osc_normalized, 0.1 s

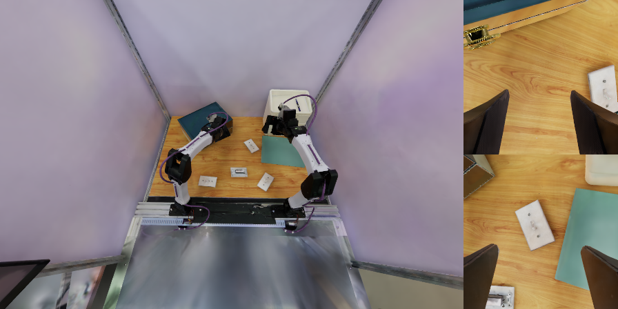R 431 -195 252, 75 28 -60, 13 -95 -28, 85. L 456 96 153, 69 -6 -72, 27 -90 34, 61. Camera -158 25 954, 50 1 -86, 2 -100 0

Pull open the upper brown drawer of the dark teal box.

[0.000, 0.000, 0.000, 0.000, 0.000, 0.000, -1.00, -0.002, 0.041, -0.011, 0.090, -0.009, 0.069, -0.40]
